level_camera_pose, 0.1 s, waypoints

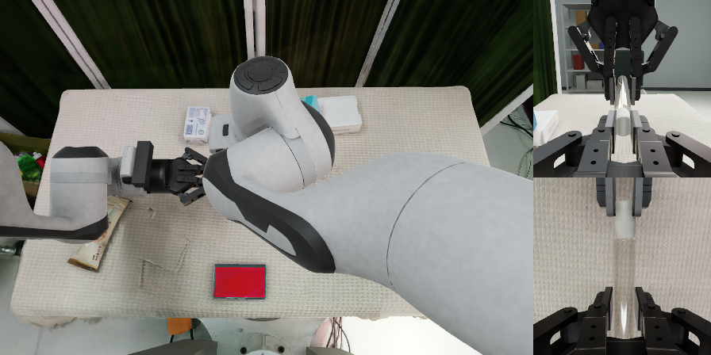R -4 688 282, 0 100 0, 0 0 100, 19. L -96 700 281, 100 -1 0, 0 0 -100, 13. Camera 859, 1 93 37, 100 -1 0
R499672321500600500500500600019 L476675320600499500500500400013

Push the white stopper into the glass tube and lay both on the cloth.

R499672321500600500499500600006 L479675320600499500500499400004
